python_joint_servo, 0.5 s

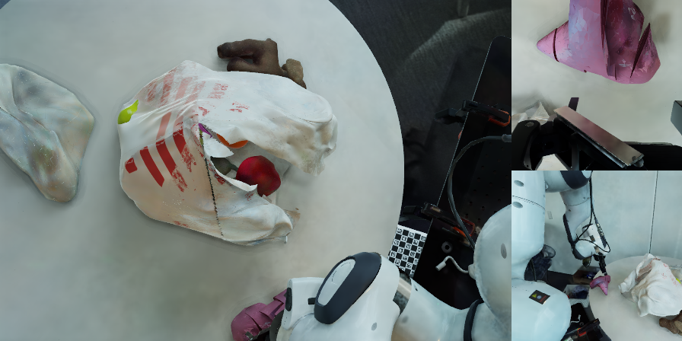R joints 46 25 1 -126 -36 160 101, 413 435 139, 28 3 -96, 36 92 14, 88. Camera 472 361 1045, 7 -16 -98, -91 -41 0
arm.servo_j([0.802, 0.436, 0.009, -2.196, -0.622, 2.795, 1.765])
arm.gripper.move(0.088)

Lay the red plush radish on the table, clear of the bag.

arm.servo_j([0.604, 0.296, 0.088, -2.341, -0.512, 2.880, 1.457])
